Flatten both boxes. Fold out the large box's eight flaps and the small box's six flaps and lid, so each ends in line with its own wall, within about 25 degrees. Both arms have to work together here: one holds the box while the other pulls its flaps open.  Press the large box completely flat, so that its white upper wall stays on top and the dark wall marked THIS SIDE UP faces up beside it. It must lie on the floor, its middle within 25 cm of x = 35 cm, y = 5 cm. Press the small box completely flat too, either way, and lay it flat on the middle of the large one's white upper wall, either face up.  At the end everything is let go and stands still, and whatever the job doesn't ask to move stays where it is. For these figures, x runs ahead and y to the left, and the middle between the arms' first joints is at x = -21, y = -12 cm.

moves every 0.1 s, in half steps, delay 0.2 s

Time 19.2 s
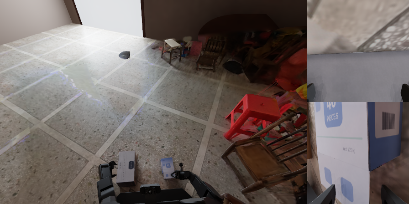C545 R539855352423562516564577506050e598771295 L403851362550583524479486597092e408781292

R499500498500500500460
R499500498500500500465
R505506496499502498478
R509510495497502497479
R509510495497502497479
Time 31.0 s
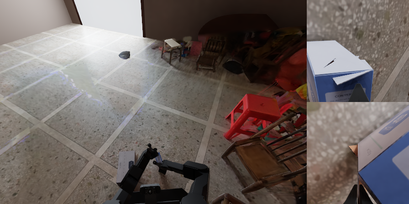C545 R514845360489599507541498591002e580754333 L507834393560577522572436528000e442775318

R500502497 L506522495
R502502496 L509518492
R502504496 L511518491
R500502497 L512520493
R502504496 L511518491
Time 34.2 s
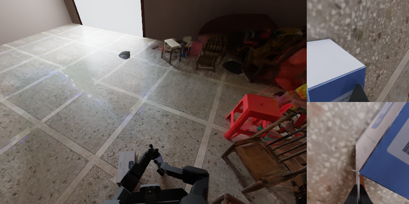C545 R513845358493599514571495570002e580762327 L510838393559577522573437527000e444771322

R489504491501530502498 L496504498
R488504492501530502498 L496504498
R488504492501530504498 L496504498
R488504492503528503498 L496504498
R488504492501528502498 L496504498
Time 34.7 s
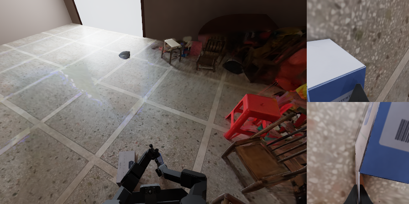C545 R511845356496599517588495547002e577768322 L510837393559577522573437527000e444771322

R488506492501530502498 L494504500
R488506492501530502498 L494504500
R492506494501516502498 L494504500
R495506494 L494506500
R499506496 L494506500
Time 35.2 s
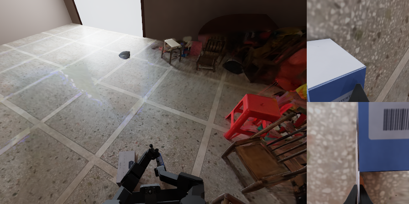C545 R509845356500598520597495524002e572773319 L510837393560577521573437527000e444771322

R500506494 L493506498
R500506494 L494504500
R500506494 L494506500
R500506494 L494506500
R500506494 L494504500
R500506494 L495506497
R500506494 L496504498
R500506494 L496504498
R500506494 L496504498
R500506494 L496504498
R500506494 L481480493
R500506494 L466456487
R502506496 L462438485505502496500
R504504499 L478420490508506494500
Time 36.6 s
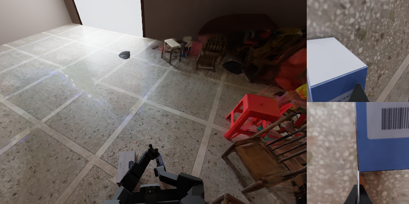C545 R508845355499598521597496525002e572773318 L505836392556580520574440531000e441772320

R526496509497504500498 L484416493512506493500
R548488520497506500498 L472428492515504493500
R566480528497508500498 L455446481510502494500
R563480531502508499498 L466466482506502498500
R565482542504512499498 L471456488509502495500
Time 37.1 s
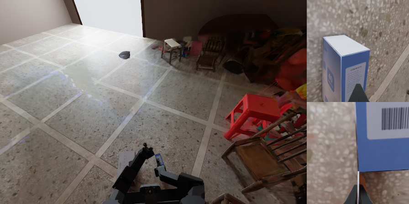C545 R511845355498598517597498525002e575772318 L492825389556580523574439530000e427775314

R564482548504514502498 L471444488509502492500
R576482553504514502498 L455444483509500492500
R567484548504512499498 L461460488507500496500
R567484548504514499498 L470458486506502495500
R563482549505514503498 L472450482508502494500
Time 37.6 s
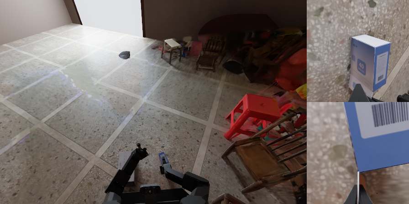C545 R524845360500599517598497518002e583769316 L477818387554580528574440530000e416776308

R583482555506516500498 L456446479508500494500
R571484544504514499498 L465462483506500495500
R566482547504512499498 L469464485506500495500
R564482548504512502498 L468462477505500493500
R583482555506516500498 L450460474506500495500
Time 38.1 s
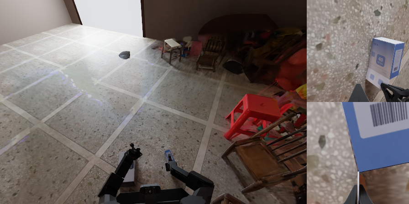C545 R534845365498599516599500511002e589767314 L466812384554578531573438530000e405775302

R577482550505516496498 L459468482506500495500
R578480549505516496498 L466472482506498495500e478504464
R576480553504514499498 L465472474505496493500
R597482559506518498498 L451474470505496496500
R588484551506518495498 L459478480503498497500
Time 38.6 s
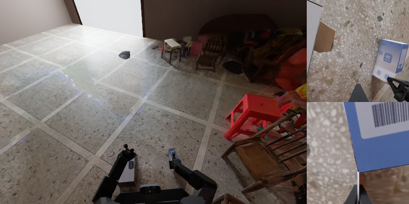C545 R543845370495599516600504506002e593764313 L453807380553577536570436533000e398775295

R592484550505518493498 L463478481503496495500
R589482553503516497498 L464480476504494492500
R603482557505518496498 L447488469503492495500
R500500500500500500498 L500500500500500500500
R500500500500500500498 L500500500500500500500
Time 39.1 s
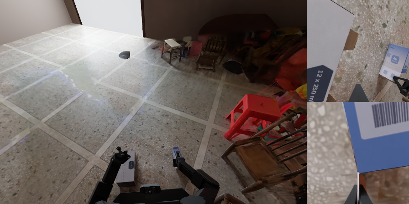C545 R551845374492598516600508501002e596763312 L437807375550577540566436539000e392774287

R458496491498490513498 L516492500502504496500
R490494503 L500490497
R495494507 L503492495
R495494507 L512494495
R495494507 L512494495
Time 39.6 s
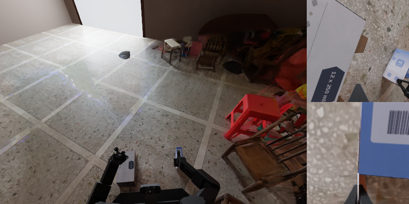C545 R552845374494598516600506501002e596762312 L436807376549578540567438540000e390774285

R495494507500500503522 L483490486502498496540
R495494507500500503522 L454490476502492493540
R498494510501502502516 L429490471503490497540
R501478510498502494500 L430486476503490500540
R502464509493502488500 L439482478503492497540
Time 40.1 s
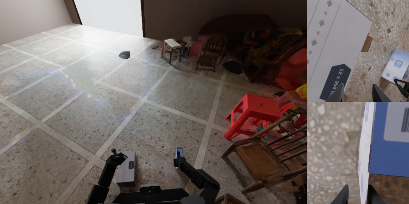C545 R551846373493599515600507501023e596762313 L427808372548577542563436544043e388773279

R496452517496498485500 L442482478505492496534
R489438530498498488500 L436494473500486497518
R488440526497498487500 L436500473496484495506
R490448522497498487500 L445502478498486494500
R463446521506494500500 L459512485492484494500e504506481
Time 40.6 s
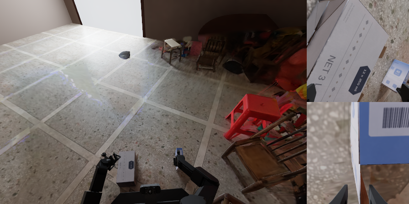C545 R554839371507600502600493496023e595760317 L411806367546576547556435551091e382771270

R444438524517490511500 L467528486488482492500
R434432521520488514500 L477532491487482490500
R437430522520492514500 L491540489484484487500
R439434520520492514500 L499538493485484489500
R436434520519492516500 L502536496485484489500
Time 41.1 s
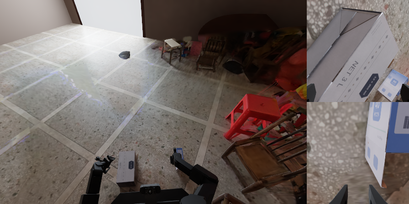C545 R543829372502600509600498501023e593758320 L401811363542578546544437565091e383772266

R429438515519496516500 L507532502487486488500
R425440514520500517500 L505532506487484488500
R423444508518500519500 L507528512488484489500
R424450504517502517500 L512526514488484489500
R425460498514502517500 L513528512487484488500
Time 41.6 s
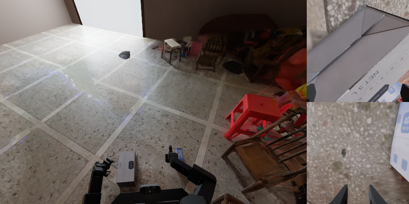C545 R527817375490597523599510502023e590760321 L400822361542581541528446579091e387775268

R424462496514502517500 L513530512487486488500
R426458499516506516500 L512530514487484488500
R426456497514506517500 L510530512487484488500
R425458495514504517500 L515530511487484488500
R426460497514504517500 L512530511487484488500
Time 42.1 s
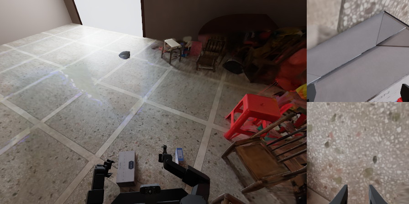C545 R509810373480592534597522498023e581766321 L401831361543583535512456589091e391777273

R429460497514506517500 L513530512488486486500
R429458497514506517500 L513530512487484488500
R456470498509502511500 L515538511483480486500
R486482502504500505500 L519546513481478484500
R509490508 L516550513479476484500
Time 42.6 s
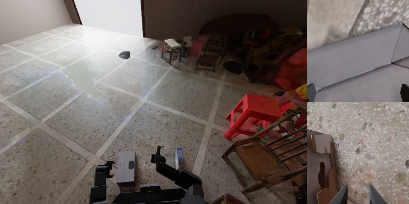C545 R492803371470585543594534497023e570772321 L402840360545584530495469595091e396779279

R509492508 L517550511477476482500
R509492508 L533540511487486488500
R509492508 L550532513496496493500
R506492508 L574516511498512494500
R505494506 L586502512496524495500
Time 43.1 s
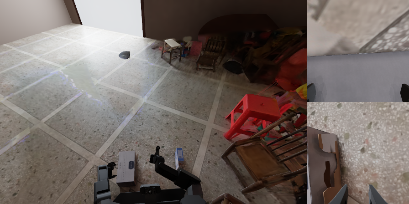C545 R492802372470585543594534497023e569773321 L405852361548584525478484596091e401779288

R504496505 L567492517499524498500
R505496503 L569488520500518500500e532506525
R505498503 L575490515498518501500e539510522
R505498503e499506493 L579486519500516494500
R504500502e499506493 L579488517500514497500
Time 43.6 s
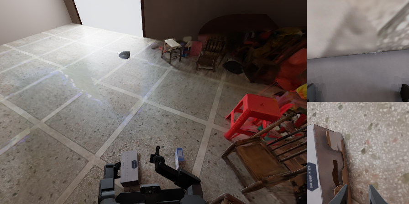C545 R492802372470585544594535497023e569773321 L420855360552585512492491599091e407781292

R497506497 L572486517501510502500
R495510491 L568484519503508500500
R496506495 L579484517502506499500
R496504495 L571488513500502500500
L570486514502500496500
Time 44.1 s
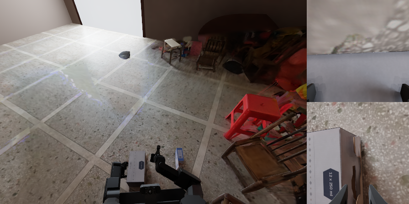C545 R493801373471585545594534496023e569773320 L436855359552585504498496600091e415783294

L547486515
L533488514504498499500
L532490513503496500500
L540490511503496497500
L541492508
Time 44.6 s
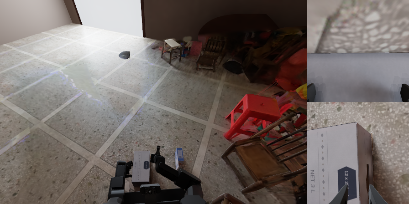C545 R493801373471585544594534496023e569773320 L445854361552585504496498600091e422785295

L529494507502498499500
L524494506
L525492508502498499500
L528492508503498497500
Re495508491 L527492511503498497500
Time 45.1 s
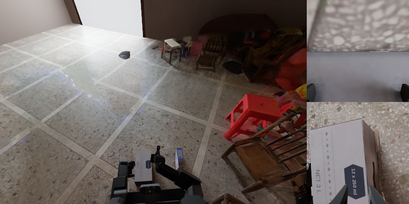C545 R493801373471585544594534496023e569773320 L450854360552585504494499600091e427786295

Re495508491 L519492507e526504499
R496502498 L514492507e520504499
L516490510505498496500
R500496503 L512492508
R500496503 L511492507
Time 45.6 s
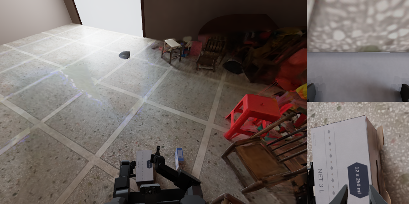C545 R493802372471585544594534497023e569774319 L452854361552586504493500600091e430787295

R500496503 L511492507
R500496503 L510494505
L505496503
L504498502
hold
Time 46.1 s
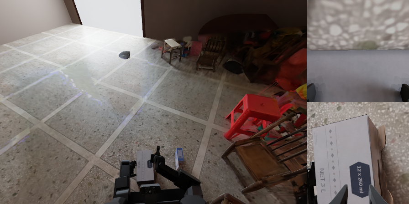C545 R493802372471585544594534496023e568774319 L454853362552585506493498600091e431787295

hold
R486516520498498491540 L483488499500500500461
R468532540496494485540 L466474497500500500461
R465532548494494484532 L453472500503500503476
R469534550493496482513 L442470502
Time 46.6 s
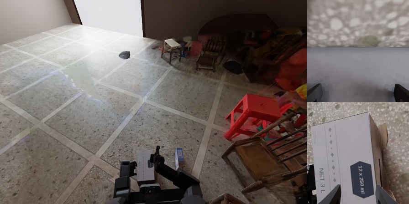C545 R490805375473587542595530498057e565773322 L454850361554584505492499600056e430787294

R469542547492494481505 L449470499
R470542541490494482500 L456472501
R469540544492494481500 L470484502518530503500
R472542550493494480500 L484496500535558504500
R473538546492496481500 L481508487532558513500
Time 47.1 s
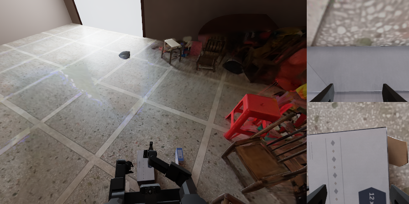C545 R481813386483592536599517502069e550767332 L445843363556583508500491600051e420786292

R476538543492498481500 L486508486531554508500
R481536542493498482500 L493502495531552505500
R486532536493498485500 L489500493524544506500e470490489
R492524531494500487500 L486502493518536506500e478494490
R502516521497502490500 L492504494511520504500
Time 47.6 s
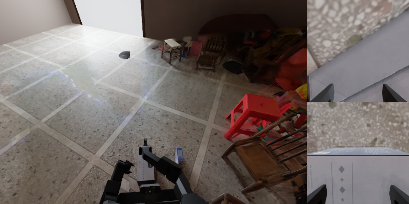C545 R472821396493595529600505507069e535760338 L444843362554584506547464581051e407782289

R505516512 L489506493521534506500
R507520505 L488504495531552505500
R506520500 L479506491528548508500
R500516497 L478508492516532507500
R498514494 L484510490516532507500
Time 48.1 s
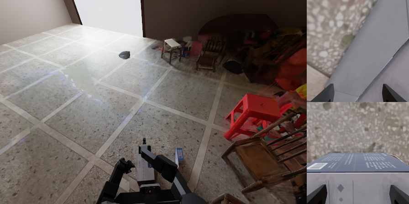C545 R473826399498596529600500506069e528757339 L445843362556583506571449548051e402780288

R496514493e498496504 L488508495524542506500
R497516490e500496503 L479512494525542508500
R502516490 L471514496523538509500
R504514492 L473512499509520508500
R504514489 L475506505500502506500
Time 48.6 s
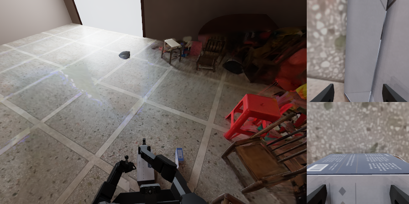C545 R472827399497595530600501506069e527757340 L446843360557582504582443506051e397777288

R504514489 L481500511
R504514489 L482500510
R504514489 L482500510
R504514489 L482500510
R505514490 L485500507
R505514490 L491502502
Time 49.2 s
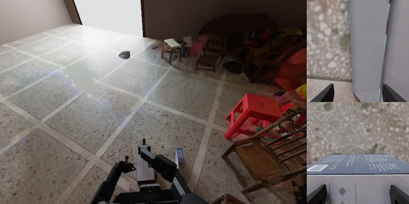C545 R472827399497595530600501506069e527756340 L444844360555583504583445505051e396776288

R505514490 L497502500
R505514490
R505514490
R505514490
R505514490
R505514490 L507502505505498493500
R504514489 L516504510510494487500
R505514490 L521508509509490482500
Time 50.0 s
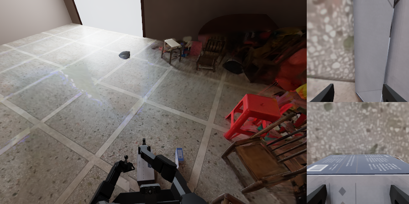C545 R472827399497595530600501506069e527756340 L444844361555583505583444504051e396776289

R505514490 L525508508509490479500
R504514489 L536514496501494486500
R504514489 L541520486496498495500
R504514489 L546514490
R505514490 L549512490
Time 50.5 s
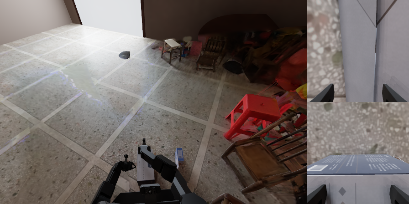C545 R472827399497595530600501506069e527756340 L448844365563576514577436504051e398777288

R505514490 L536510490
R504514489 L522506489
R505514490 L515520490
R505514490 L515534490
R504514489 L515544487
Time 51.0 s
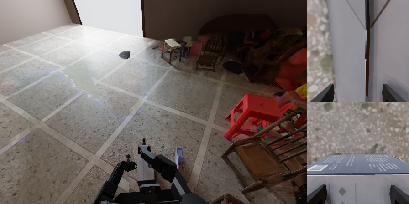C545 R472827399497595530600501506069e527756340 L452845366563576515576436504051e401779289

R504514489 L515542490
R504514489 L513524497
R504514489 L512510498
R505514490 L483502496498500504500
R505514490 L452502493498502510500
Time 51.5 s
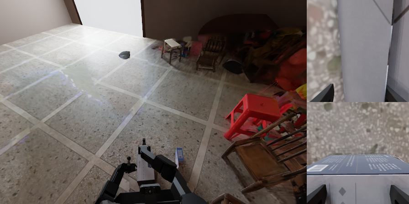C545 R472827399497595530600501506069e527756340 L452852364563576514576436505052e402779291

R504514489 L459500495499502508500
R505514490 L451506497498500520500
R504514489 L455510496495502528500
R504514489 L462512498496506529500
R505514490 L460518505497506534500
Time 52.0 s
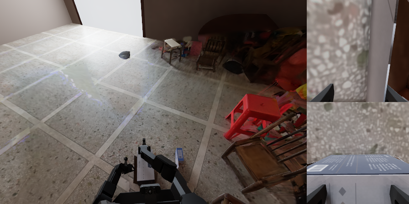C545 R472827399497595530600501506069e527756340 L440856362551585510585448508052e399777291

R505514490 L471528506496504535500
R505514490 L481536503496504535500
R505514490 L499526498497502518500
R505514490 L517510496
R504514489 L512478498501500489500
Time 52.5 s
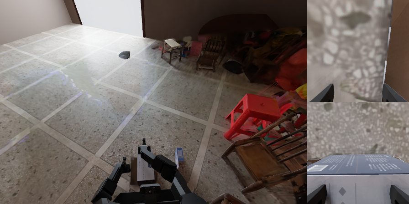C545 R472827399497595530600501506069e527756340 L430862362524597505597476507052e399775295

R504514489 L506452498503500482500
R505514490 L497432503507500481500e471500456
R504514489 L495434497507500481500e470502452
R504514489 L508464494507498486500
R504514489 L512486495503500495500
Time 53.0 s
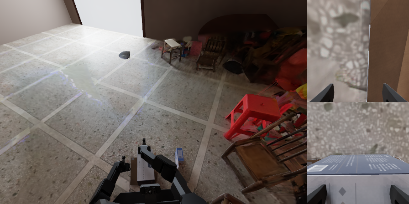C545 R472827399497595530600501506069e527756340 L430852363535593507593464507052e396775292

R504514489 L512498493
R505514490 L510500494
R505514490 L512500493
R505514490 L510500494
R504514489 L509500495
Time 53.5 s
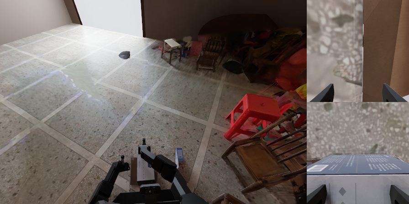C545 R472827399497595530600501506069e527756340 L430850363537593508593463506052e394775289

R505514490 L505500496
R505514490 L503498497
R505514490
R505514490
R504514489
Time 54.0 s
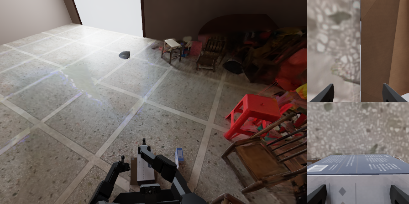C545 R472827399497595530600501506069e527756340 L431850362537592508592462506052e393774290

R505514490
R504514489 Le482482515
R505514490 Le466462531
R505514490 L486500502501506507500e459448545
R504514489 L487488519e461442553
R504514489 L493494511e467440557
R504514489 L496506493e470438557
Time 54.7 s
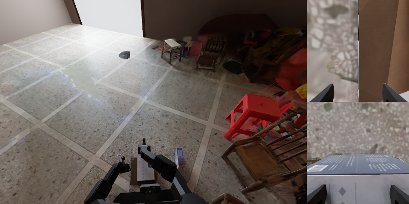C545 R472827399497595530600501506069e527756340 L432850363539592509592461506052e389769294

R505514490 L488508489e474434559
R505514490 L481504496
R505514490 L484500500
R504514489 L493504495
R505514490 L499502496
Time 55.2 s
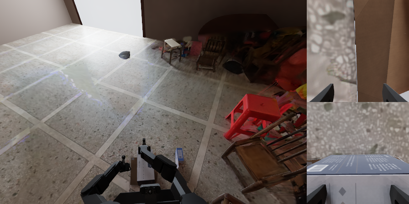C545 R472827399497595530600501506069e527756340 L432850363538592509592461505052e386760302

R505514490
R505514490 L497502497
R504514489 L498504494
R505514490 L500504494
R505514490
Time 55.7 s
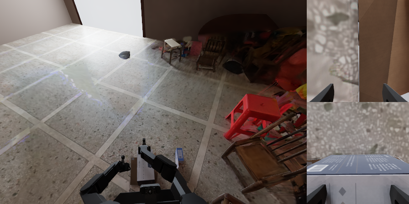C545 R472827399497595530600501506069e527756340 L431850362538592508592461506052e385759303

R504514489
R504514489
R505514490
R505514490
R505514490 L507490502504498486540
R505514490 L515482503507496471540
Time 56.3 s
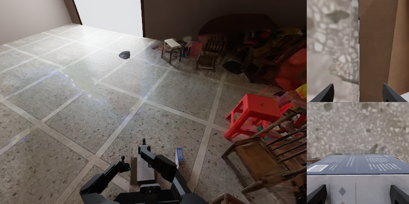C545 R472827399497595530600501506069e527756340 L431850362538592508592461506052e384759303

R505514490 L508484501505492469533
R504514489 L504496489503492469514
R504514489 L500502484500492469505
R505514490 L495502488501490470500
R505514490 L499500493503490469500
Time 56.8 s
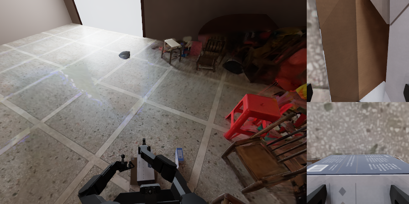C545 R472827399497595530600501506069e527756340 L439842364565575516575434503098e383760300

R505514490 L505500490501490467500
R504514489 L508504491500490469500
R505514490 L515502490501492467500
R505514490 L518502490501492467500
R504514489 L514504491500492469500
